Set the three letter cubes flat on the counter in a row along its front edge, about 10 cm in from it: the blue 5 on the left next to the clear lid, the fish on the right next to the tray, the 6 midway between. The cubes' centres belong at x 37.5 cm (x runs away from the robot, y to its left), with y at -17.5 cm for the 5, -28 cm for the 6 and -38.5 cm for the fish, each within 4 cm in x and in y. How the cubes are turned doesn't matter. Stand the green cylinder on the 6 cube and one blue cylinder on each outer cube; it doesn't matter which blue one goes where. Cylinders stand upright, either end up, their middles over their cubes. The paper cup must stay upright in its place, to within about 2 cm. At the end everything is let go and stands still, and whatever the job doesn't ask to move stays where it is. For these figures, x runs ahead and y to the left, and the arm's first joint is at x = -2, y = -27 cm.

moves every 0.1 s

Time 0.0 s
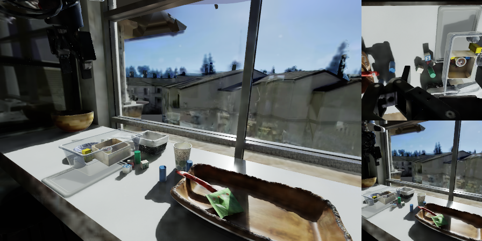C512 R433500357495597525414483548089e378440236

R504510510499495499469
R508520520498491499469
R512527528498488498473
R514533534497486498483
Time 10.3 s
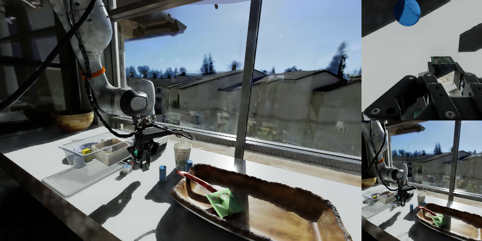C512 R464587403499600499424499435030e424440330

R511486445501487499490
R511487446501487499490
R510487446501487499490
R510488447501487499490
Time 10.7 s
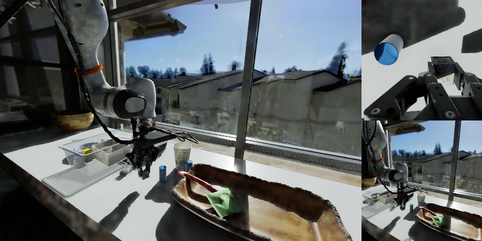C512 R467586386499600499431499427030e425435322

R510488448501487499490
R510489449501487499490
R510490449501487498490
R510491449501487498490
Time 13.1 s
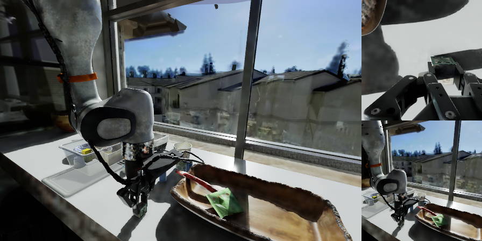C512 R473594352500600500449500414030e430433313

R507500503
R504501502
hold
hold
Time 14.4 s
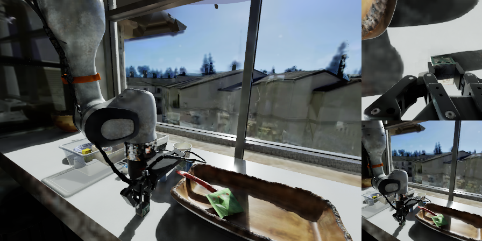C512 R474595353500600500450500414030e431433313

R500498499500500500526
R500498499500500500526
R500497499500500500517
R500485500500500500508
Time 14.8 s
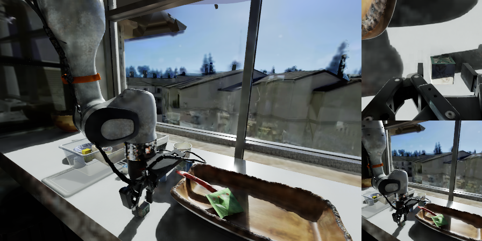C512 R474595353500600500450500414056e431433313

R500473501
R494469514502506501500
R488468526504511502500
R485475528504512502500
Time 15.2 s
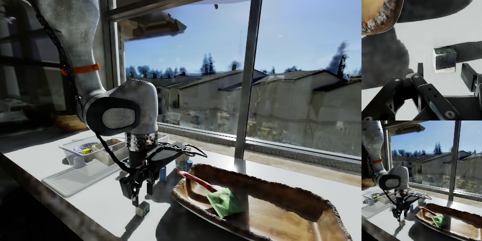C512 R474589355498600501447500415056e428431310

R480483535505513503500
R478489539505515504500
R478493541505516504500
R478495544505517504500
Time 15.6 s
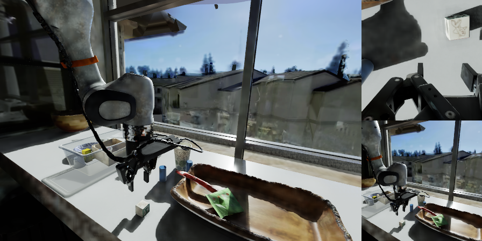C512 R467584368495600508435503424056e424429310

R478497545505517504500
R479499544505517504500
R480502545505517505500
R481504546505518505500
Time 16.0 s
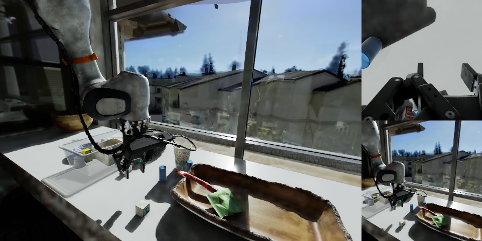C512 R460582380492599515423503436056e423430312

R483505546505517504500
R483506547505518504500
R483507548505518503500
R484507547505518503500
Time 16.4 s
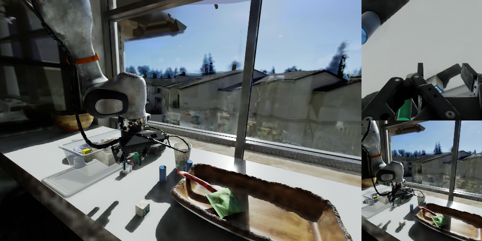C512 R454581391489597521415502447056e423431315

R484508548506518503500
R485508546506518503500
R487508542505517502500
R491508534503514501500
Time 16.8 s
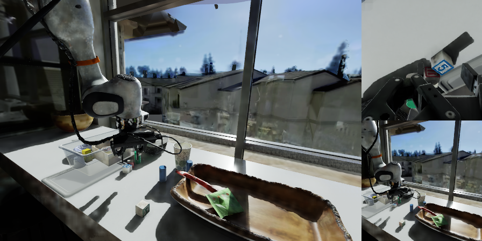C512 R448581405489595528407500462056e423434320

R493508529502511500500
R495508524502508500500
R496508521502507500500
R498508518502506499500
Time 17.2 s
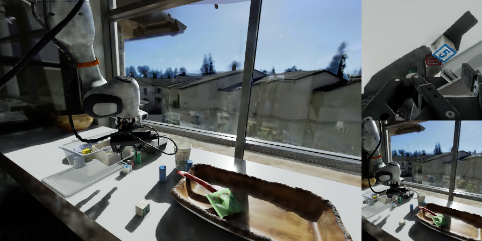C512 R445581411488594531405499468056e423436323

R499507516501506499500
R498507515501505499500
R498507514501505499500
R499507513501505498500
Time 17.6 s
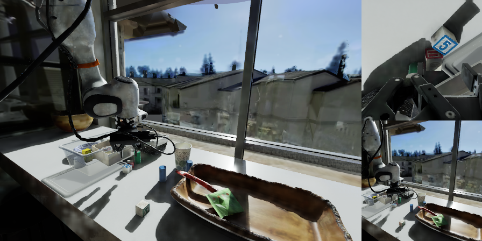C512 R444581415488594532404498471056e423437325

R500507512501505498500
R500507509500504498500
R502507506500504498500
R503507504500503498500
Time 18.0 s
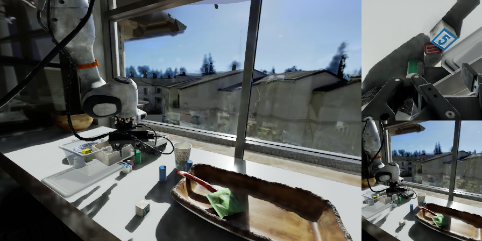C512 R442582417489594533404498472056e423437326

R505507503500503498500
R505507503500503498500
R505507503500503498500
R504507502
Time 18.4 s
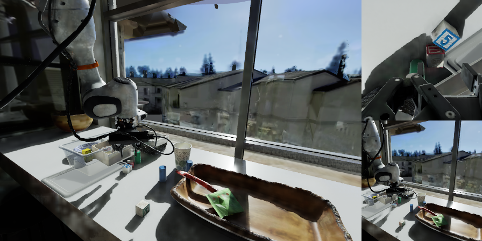C512 R443582417490594533404499473056e423438326

R502505502
R501503501
hold
hold
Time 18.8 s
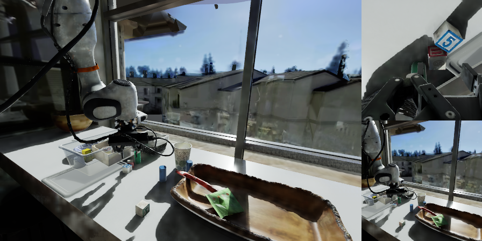C512 R443584418491594533403500475056e423439328

R500498500
R500498499
R499499499
R499499499
R499499498
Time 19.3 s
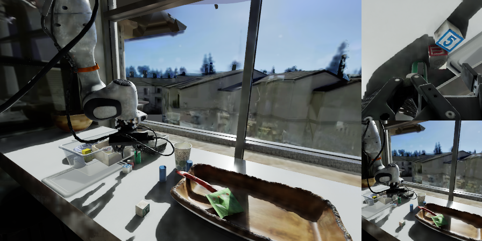C512 R444584418491594533403500475056e423439328

R499499498
R499499498
R499499498
R499499498
R499499498
R499499498
R500499498
R499499498
R500499498
R500499499
R500498499
R500498499
R500506503500496500500
R499514507500493500500
R499516508500493500500
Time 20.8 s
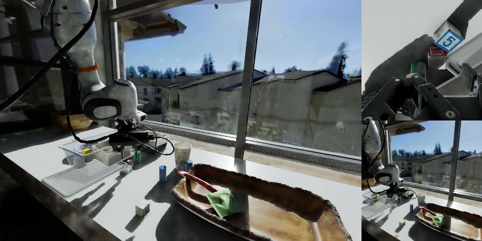C512 R443584418491594532404500472056e424439328

R499521509500494501500
R500523511500496501500
R501523513501497501500
R502521514
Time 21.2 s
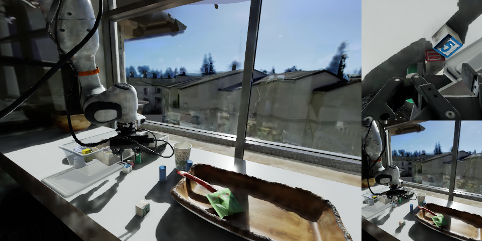C512 R442588418489594531405499470056e425441330

R502520514
R503519514
R503519514
R503518513
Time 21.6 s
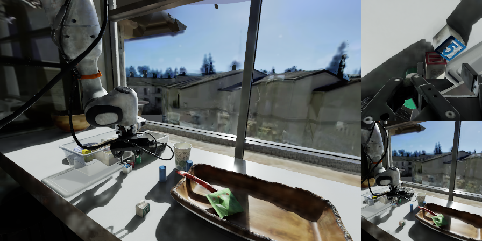C512 R442591419489594531405499469056e427443332

R503515512
R504512511
R504510510
R504509509
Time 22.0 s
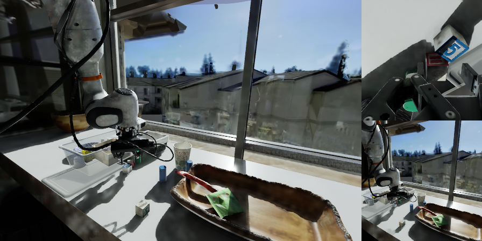C512 R442592419489594531405499469056e427444333

R504509509
R503508507
R502507506
R501504503
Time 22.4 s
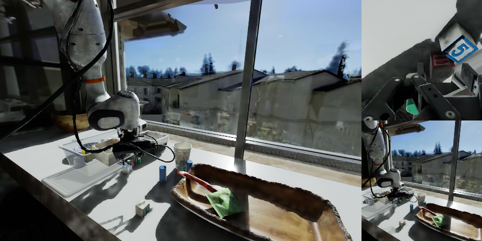C512 R443594421489594532405500468056e429446335

R500501502500500500460
R499498500500500500460
R499497499500500500460
R499497499500500500460
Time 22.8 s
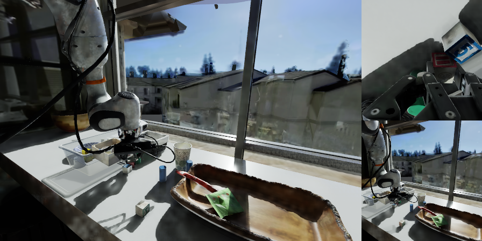C512 R443595422489594532405500468031e429447335

R499497498500500500468
R499498498500500500471
R499497498500500500471
R499497498500500500471
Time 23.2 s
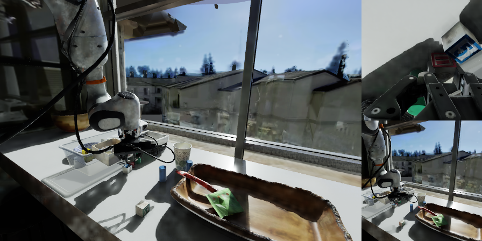C512 R443594422489594533405500468030e429447335

R499497498
R499498498
R499498498
R500498498
R500498497
R500499497
R499500498
R500500498
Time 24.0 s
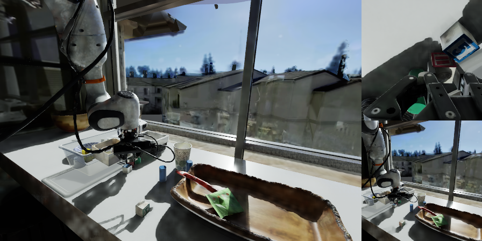C512 R442594422489594532405500468030e429447335

hold
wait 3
R500490501
R500481501
R501468494500505500490
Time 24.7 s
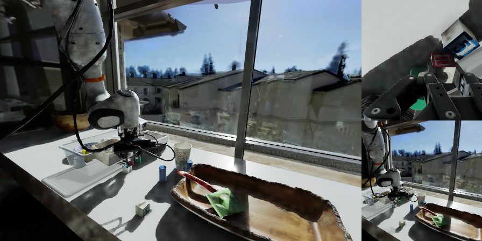C512 R443592422490594533405501468030e428445333

R500460487499509501490
R501464471498515501490
R501470459498519501490
R500480458498518501490
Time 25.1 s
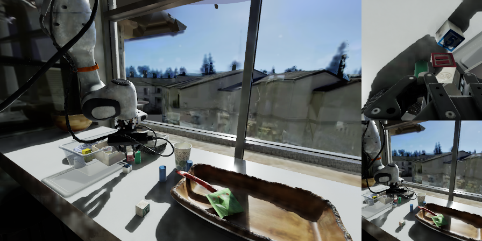C512 R445582416493594534402500481030e423438327

R502487454498519501490
R504492453499520500490
R504494459500519500490
R505495458500519500490
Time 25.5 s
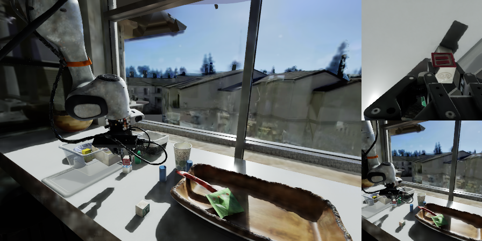C512 R446580402500594534400500500030e420433320

R506496457500519500490
R506496462500517500490
R507497460500517499490
R508497460501518499490
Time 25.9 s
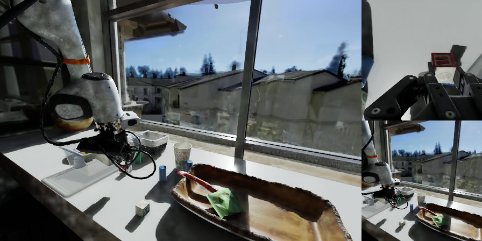C512 R448580389506594532402500519030e421431315

R507498465501516499490
R508501464501517500490
R509506463502518501490
R505509470502518502490
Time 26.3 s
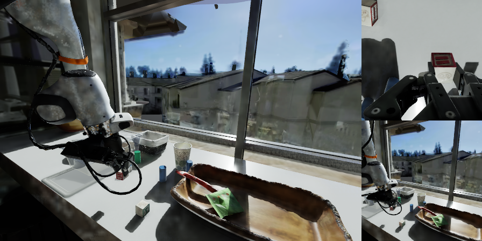C512 R451580374515595529407504535030e429431309

R501517478503516503490
R498519488504513503490
R497520495505510503490e546526500
R496519499505509504490e536523503
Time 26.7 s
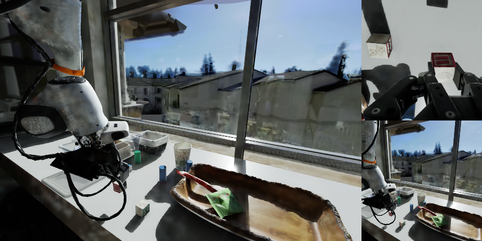C512 R452585365518594527411504546030e441436306

R497519503504507503490
R498516508503505502490
R497515513503503502490
R497514515503502502490
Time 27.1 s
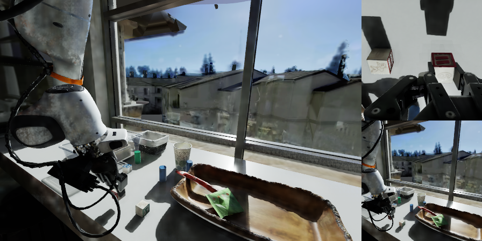C512 R452589363518595527413502549030e446439307

R498513516503502501490
R499512515503502501490e501509518
R499512515503502501490
R499509514503502501490
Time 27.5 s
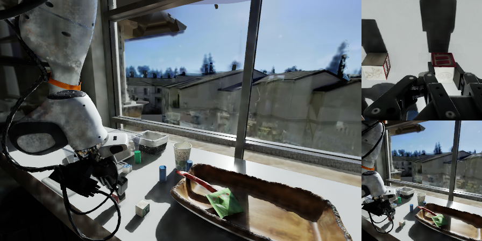C512 R452592363517595527413502549030e447441310

R499506513503502501490
R499504513503502501490
R499503512503502501490
R499503512503501501490
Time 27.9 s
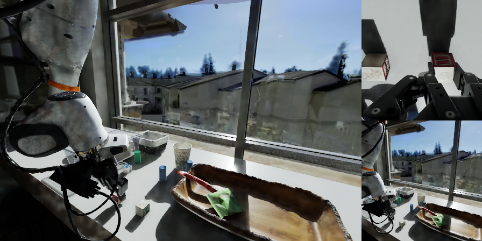C512 R452593364517595528413502549030e446441311

R499503512503501501490
R499503510e501504507
R499503508e500503507
R500502506
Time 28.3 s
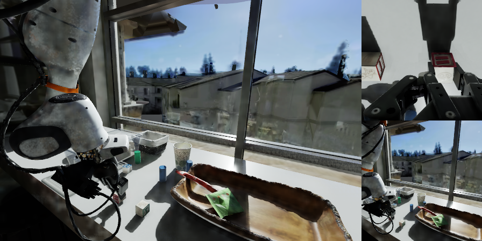C512 R452593366517594529413500550030e447442313

R501500504
R501500502
hold
hold
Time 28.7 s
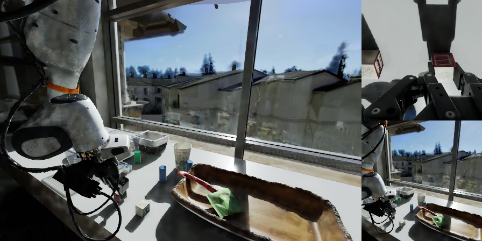C512 R452594367517594530413500550030e447442313

hold
hold
hold
R500500499500500500527
R500500499500500500527
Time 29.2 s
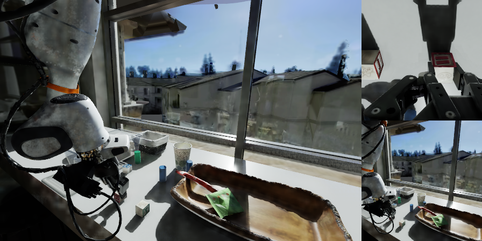C512 R452594367517594530413500550034e447442313

R500499499500500500527
R500498499500500500518e490494502
R499487501500497500508e475481494
R499475503499495500500
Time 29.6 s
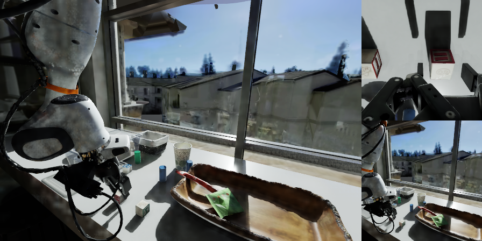C512 R452593368516594531413499549056e445441313

R499468514499488499500
R500462524499483499500
R501467521499485498500
R503473526499483498500
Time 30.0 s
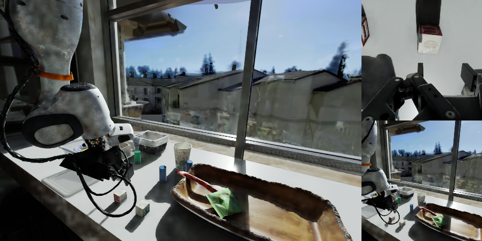C512 R451586376512594534407498538056e436434310

R503479531499481498500
R502485531499482499500
R501488537499481499500
R501490541499480499500
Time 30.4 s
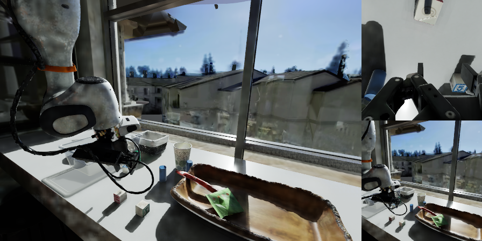C512 R451582385507593535402499522056e432432310

R500491537500482499500
R500491541500481499500
R499493543500479500500
R499496538500481500500
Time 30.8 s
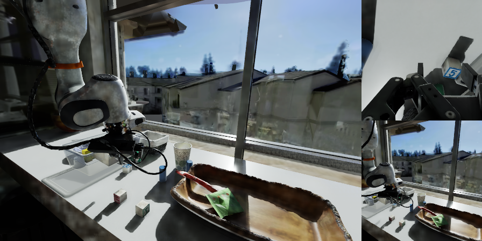C512 R450580397501593536400500504056e431433313

R499498542500480500500
R499501545500479501500
R499502541500482501500
R499502543500481501500
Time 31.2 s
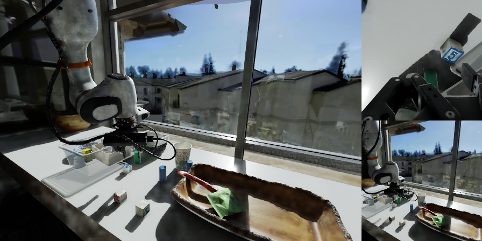C512 R450579408496593536401501486056e432435316

R499503542500482501500
R498503540500482501500
R499503531500486501500
R499504527500489501500
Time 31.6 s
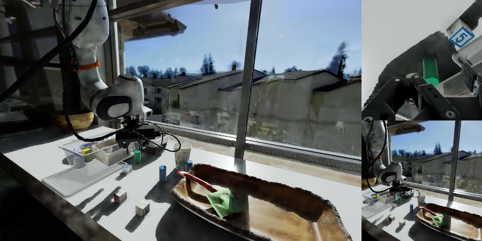C512 R450579418490593536404501472056e435438320

R499503523500492501500
R498503521500493501500
R498502519499494501500
R498501516499494501500
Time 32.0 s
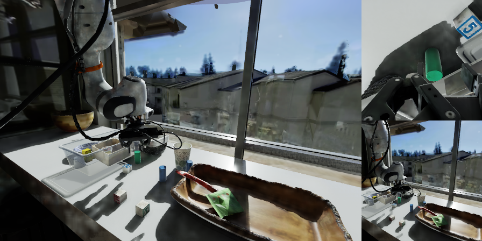C512 R449579424489593536405501468056e436441322

R499501514499494501500
R499501514500495501500
R499501513500495501500
R499501512500495501500
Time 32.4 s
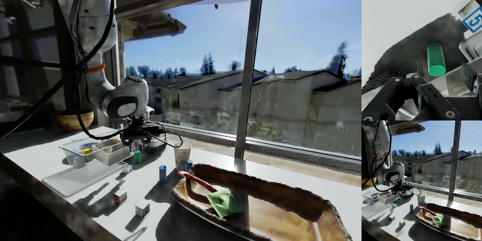C512 R449579426488593535406501465056e437442324

R499501509499496501500
R499501506499497501500
R499501504499497501500
R498500503
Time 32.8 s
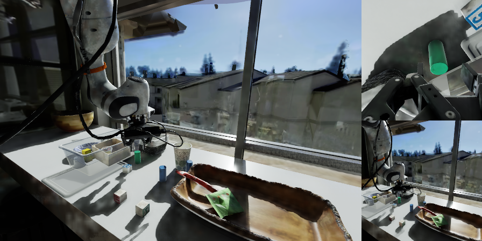C512 R450579428487593535407501464056e437443324

R498500502
R498500502
R499500502
R499500502
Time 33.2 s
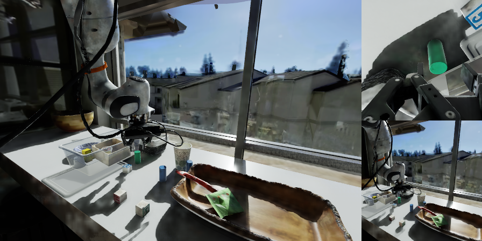C512 R449579428486593534407500462056e438443325

hold
hold
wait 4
R499508503
R498515506
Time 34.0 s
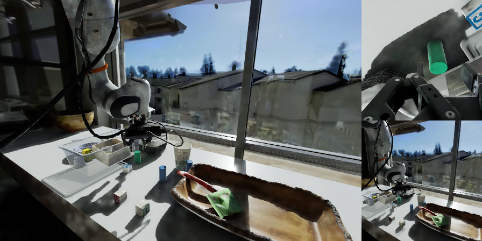C512 R449580429485593534408500461056e438444325

R498516507
R498518509
R500516510
R501514509
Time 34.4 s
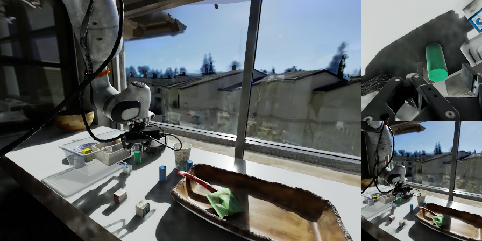C512 R448585430484593533408498461056e439447328

R501512509
R501511508
R501510508
R501510508
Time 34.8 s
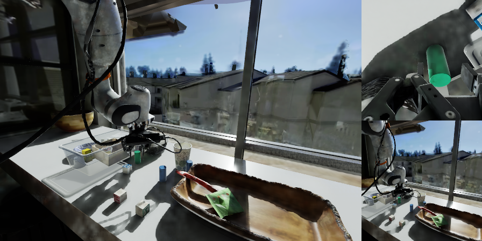C512 R447588431484593533408498461056e440449331

R501508507
R502506506
R502503505
R503501504
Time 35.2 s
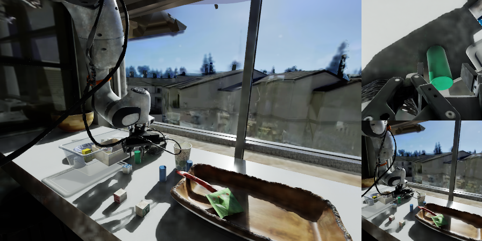C512 R447590432484593533408498461056e440450332

R503500503
R503500503502501498460
R502501502501501499460
R500501500501501499460
